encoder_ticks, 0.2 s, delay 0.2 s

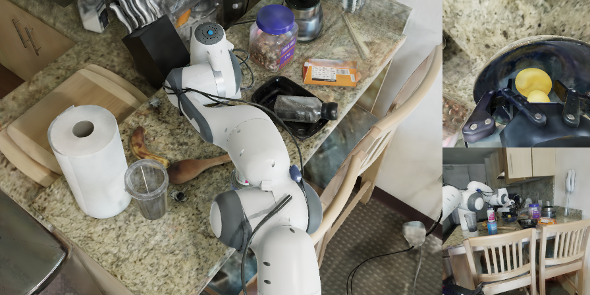R joints -10 55 16 -52 -15 125 5, 864 -21 29, 31 -1 -95, 3 100 -1, 78. Camera -87 154 1124, 56 -13 -82, -23 -97 0
1937,2677,2229,1453,1880,3469,2101,78

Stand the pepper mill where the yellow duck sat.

1927,2638,2236,1417,1885,3461,2097,78
